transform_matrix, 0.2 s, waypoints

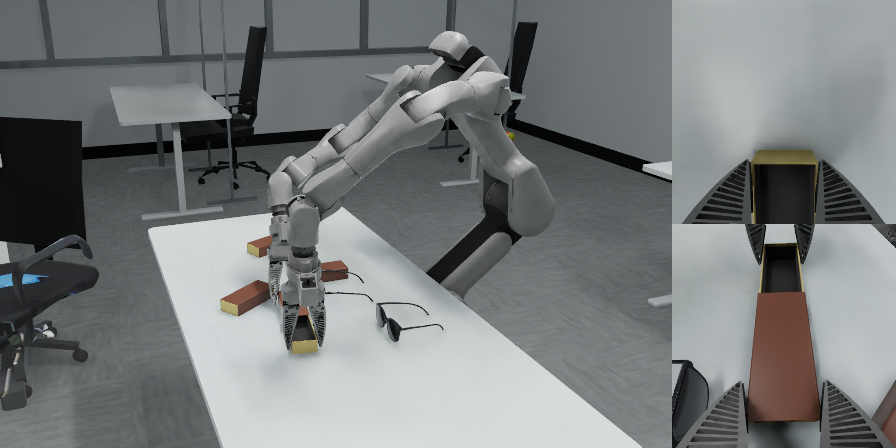R 523 68 26, 9 59 -80, 99 -16 0, 81. L 560 309 28, 0 -4 -100, 99 -16 0, 69. Camera 983 1685 861, -32 -88 -34, -94 35 0
right matrix: 0.128 0.987 0.093 0.523 0.793 -0.158 0.588 0.068 0.595 -0.002 -0.804 0.026; gripper: 0.081
left matrix: 0.156 0.988 -0.001 0.560 0.987 -0.156 -0.036 0.309 -0.035 0.005 -0.999 0.028; gripper: 0.069

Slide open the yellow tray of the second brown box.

right matrix: 0.129 0.987 0.093 0.523 0.794 -0.159 0.588 0.068 0.595 -0.002 -0.804 0.026; gripper: 0.055
left matrix: 0.153 0.988 -0.003 0.562 0.988 -0.153 -0.037 0.329 -0.037 0.003 -0.999 0.027; gripper: 0.055
